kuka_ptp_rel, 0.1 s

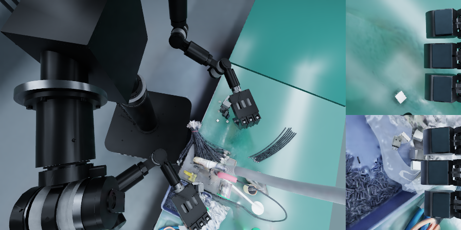R joints 91 -69 -123 -77 108 -93 -86, 383 -454 60, -10 -6 -99, -10 99 -5, 26, tips -111 -66 130, -98 -98 127, -74 -117 128, -52 -136 120. L joints -99 -95 -107 59 -81 -50 -58, 522 -3 67, 0 12 -99, 92 -38 -5, 24, tips -112 69 128, -96 97 125, -74 117 126, -51 134 117. Torso joints 42. Base. Camera 254 -320 920, -6 31 -95, 98 19 0

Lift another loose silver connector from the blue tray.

R: PTP_REL {A1 0.30, A2 -0.39, A3 0.41, A4 0.05, A5 0.45, A6 -0.14, A7 0.13}
R: GRIP(26.8)
L: GRIP(23.3)
